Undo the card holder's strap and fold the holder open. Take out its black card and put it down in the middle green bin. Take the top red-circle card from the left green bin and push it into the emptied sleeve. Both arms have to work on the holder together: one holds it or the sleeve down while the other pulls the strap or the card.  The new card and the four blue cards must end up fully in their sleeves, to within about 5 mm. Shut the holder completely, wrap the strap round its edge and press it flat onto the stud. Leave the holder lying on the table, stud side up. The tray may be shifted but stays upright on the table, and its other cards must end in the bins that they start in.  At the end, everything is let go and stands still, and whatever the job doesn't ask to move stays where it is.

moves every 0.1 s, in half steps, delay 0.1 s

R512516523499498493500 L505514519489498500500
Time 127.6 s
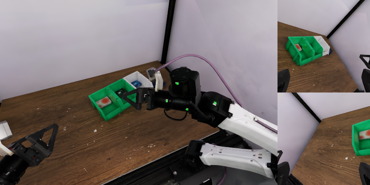C546 R492597339411528537545561565088 L433597307528514595578439486089

R523530547500498485500 L509530539478498499500
R534544567501496478500 L511542555470496500500
R519536541502490481500 L508526543478496499500
R514534528502482481500 L507508538482496496500
R514528528504478482500 L507492538486496496500
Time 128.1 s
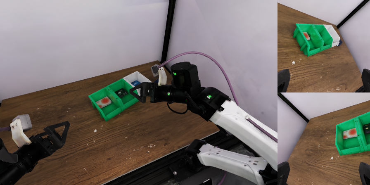C546 R497605351416538539555558560088 L434610316526534590579439500089

R525532548505482478500 L511494549482494496500
R519516537506486485500 L511492540486496496500
R514524532505482483500 L510506542482496496500
R518526534505482483500 L508506541482494496500
R528524551508482482500 L511500551480494496500
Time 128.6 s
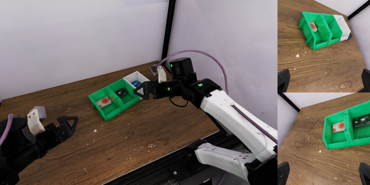C546 R502613361420549535559552562088 L436615324524548584579440512089

R522518540506486485500 L508490541488494497500
R519524537505484483500 L510502542484496497500
R519522537508484482500 L510508542480494496500
R526528555507484479500 L514502554480494496500
R523524543505488485500 L512496542485496495500
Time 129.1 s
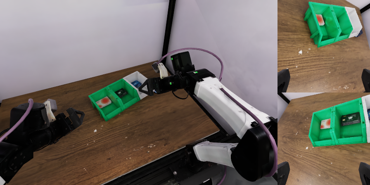C546 R508619372426558533563544564088 L438622334522562575579443524089

R524526541503486484500 L511506540482496496500
R524524541505486483500 L513506541479496497500
R529528559504486480500 L515508555476496496500
R523524543505490485500 L512506542482496496500
R525530544504490482500 L510514537477496497500
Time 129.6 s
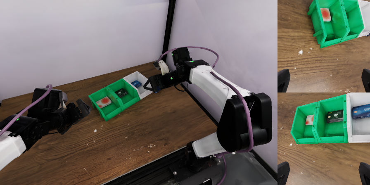C546 R513626383432567530565538566088 L440629344519574565579449535089

R528530545504490480500 L513512536477496497500
R536534564504490476500 L518512554474496495500
R529530550502492481500 L514510539480496496500
R530534546503492479500 L513518534476496496500
R534532548503492477500 L512516533474496495500
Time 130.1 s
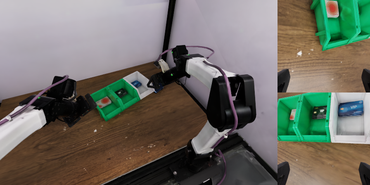C546 R518633393438574527566530568088 L442636351518583552578456544089

R539536565502492475500 L515514550469494495500
R533530549501494478500 L511514535476496496500
R532536547501494478500 L508522527471494496500
R535536546499494478500 L504522526469494495500
R540538563500494474500 L509518545467494495500
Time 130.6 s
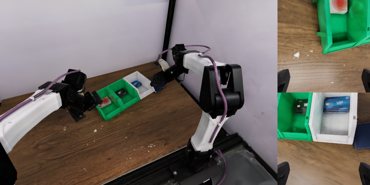C546 R523639404447580527567521571088 L445641360517591539577463552089

R534532548500494480500 L506516531474494495500
R535538544499494478500 L505526519469494497500
R535536544499494478500 L506524516466494498500
R540536559500494476500 L510518533467494496500
R535534546498496480500 L505520519469494497500
